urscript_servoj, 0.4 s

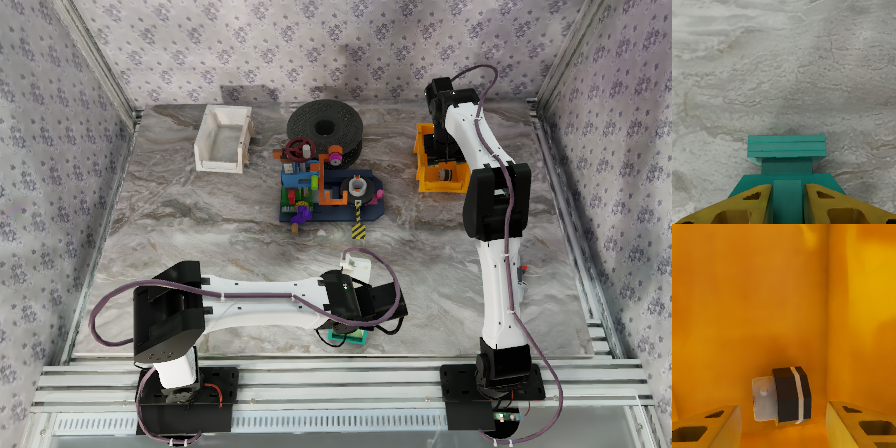R joints 8 142 132 -71 12 8, 514 -271 62, 17 -20 -97, -4 -98 19, 35. L joints -79 101 70 -49 -22 -66, 140 -25 78, 41 -6 -91, -16 -99 0, 10. Camera -161 -6 947, 49 1 -87, -1 -100 -1
servoj([0.1367, 2.4809, 2.3013, -1.2437, 0.2146, 0.1325]) # right
rq_move(160) # right
servoj([-1.3775, 1.7714, 1.2296, -0.8535, -0.3923, -1.1487]) # left
rq_move(228) # left

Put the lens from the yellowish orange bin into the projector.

servoj([0.1465, 2.5240, 2.3032, -1.2769, 0.2470, 0.1640]) # right
rq_move(158) # right
rq_move(255) # left
